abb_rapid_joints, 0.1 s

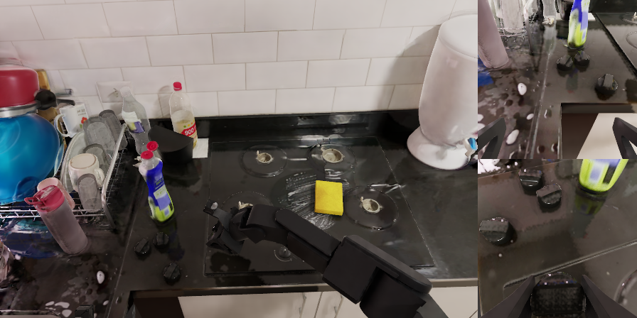R joints -50 9 62 -63 -45 26 40, 517 105 59, 23 69 -68, 95 -31 1, 42. L joints -26 -14 16 120 21 -6 -27, 316 321 87, 94 1 -34, 1 -100 0, 99. Camera -18 25 854, 72 1 -69, -1 -100 -3
T_ROB_R: MoveAbsJ [-50.1,8.8,62.1,-62.5,-44.8,26.4,39.6], vmax, fine, tool0;
T_ROB_R: g_MoveTo 41.7;
T_ROB_L: MoveAbsJ [-26.1,-14.5,15.8,119.6,20.5,-6.0,-26.6], vmax, fine, tool0;
T_ROB_L: g_MoveTo 99.2;

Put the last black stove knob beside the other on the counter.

T_ROB_R: MoveAbsJ [-49.9,5.0,62.5,-59.0,-43.3,22.7,39.3], vmax, fine, tool0;
T_ROB_R: g_MoveTo 0.0;
